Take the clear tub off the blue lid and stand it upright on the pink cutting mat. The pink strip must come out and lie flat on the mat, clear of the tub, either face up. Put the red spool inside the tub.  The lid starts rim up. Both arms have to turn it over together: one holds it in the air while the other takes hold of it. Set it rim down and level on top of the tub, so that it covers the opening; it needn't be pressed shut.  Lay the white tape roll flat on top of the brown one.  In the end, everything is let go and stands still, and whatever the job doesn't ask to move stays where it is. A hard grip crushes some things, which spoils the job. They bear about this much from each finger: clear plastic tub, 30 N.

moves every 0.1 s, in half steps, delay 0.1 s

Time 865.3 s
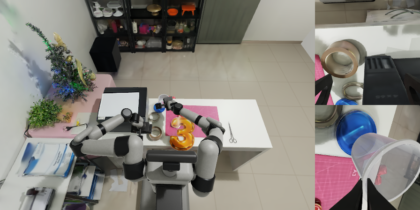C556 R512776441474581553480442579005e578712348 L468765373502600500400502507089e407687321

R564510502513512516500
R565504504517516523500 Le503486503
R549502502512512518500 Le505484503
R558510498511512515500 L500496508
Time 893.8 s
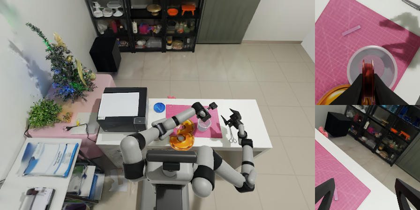C556 R619758410456514589578457545075e607733288 L586768405544586526548502412014e497716353

R516498500500502502500 L512498495499502504490
R512496501 L512496495
R510498501 L511494497500502502490
R508498502 L509492498
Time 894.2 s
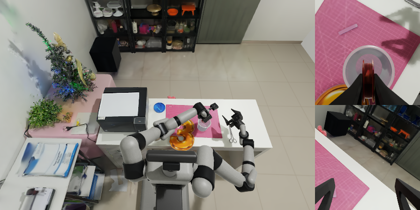C556 R622758410457515589579458545075e607733288 L587769403542587524547502412014e499715353

L506494500
L506492501
L504494501
L504494501
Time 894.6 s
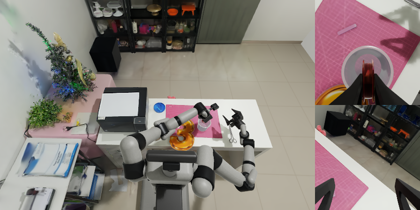C556 R622758410457514589579458545075e607733289 L588769403542588524547502412014e500714353

L504492501
L504494501
hold
hold
